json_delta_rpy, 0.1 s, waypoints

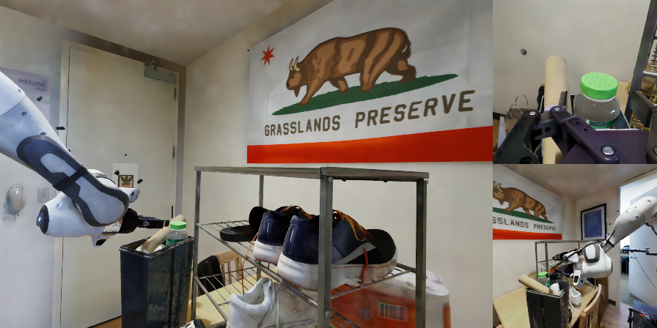R 597 327 425, 94 29 -19, 30 -95 1, 74. Camera 264 -512 624, 66 75 2, 75 -66 3

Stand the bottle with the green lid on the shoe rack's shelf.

{"arm": {"position": {"x": 45.8, "y": 5.0, "z": -18.6}, "rotation": {"roll": 0.5, "pitch": -0.1, "yaw": 0.4}}}
